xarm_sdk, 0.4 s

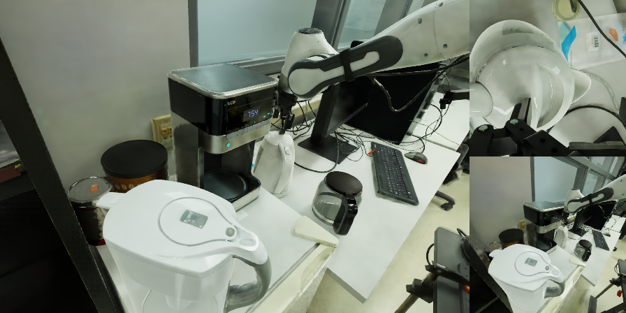R 770 -259 257, 19 -17 -97, 70 -67 25, 87. Camera 432 517 653, 46 -69 -55, -80 -59 7
arm.set_servo_cartesian([770.4, -259.4, 257.0, 165.4, -0.4, 46.5])
arm.set_gripper_position(845)

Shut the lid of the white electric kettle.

arm.set_servo_cartesian([774.0, -260.7, 250.8, 164.4, 0.5, 46.5])
arm.set_gripper_position(848)
